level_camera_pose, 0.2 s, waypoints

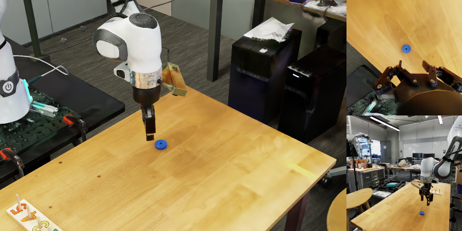R -72 820 1065, 1 100 2, 15 2 -99, 69. Camera 898, 0 58 81, 100 0 0
R482705516501600502515502401069

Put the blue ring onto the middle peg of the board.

R490712522500600500528500404069
